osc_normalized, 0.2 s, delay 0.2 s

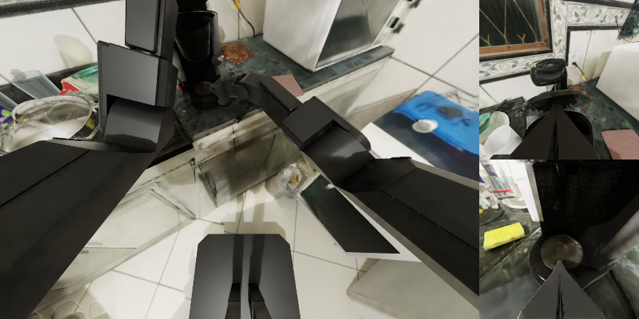R 734 131 218, 47 79 -39, 86 -51 0, 0. L 803 181 532, 96 13 -23, 13 -99 -1, 0. Base. Camera 217 24 579, 51 0 -86, 0 -100 0

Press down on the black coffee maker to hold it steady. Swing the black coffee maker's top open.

[0.000, 0.000, 0.000, 0.000, 0.000, 0.000, 1.00, 0.045, 0.018, 0.008, 0.000, 0.007, 0.009, 1.00, 0.000, 0.000, 0.000]
